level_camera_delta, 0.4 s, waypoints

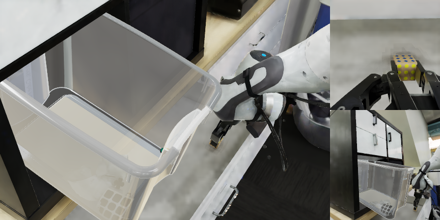R 161 907 848, -24 97 8, -54 -7 -84, 29. Camera 784, 0 68 73, 100 0 0

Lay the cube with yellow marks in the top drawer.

R501500500500500501471
